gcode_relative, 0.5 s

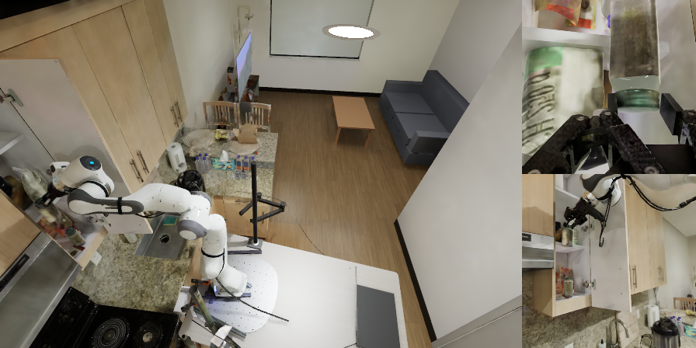R 667 125 1051, 79 26 -55, -31 95 0, 46. Camera -386 570 1858, 17 -70 -69, -97 -23 0

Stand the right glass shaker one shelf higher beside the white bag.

G91 G1 X1.4 Y0.9 Z3.3 A0.2 B-0.2 C0.5 S6.3
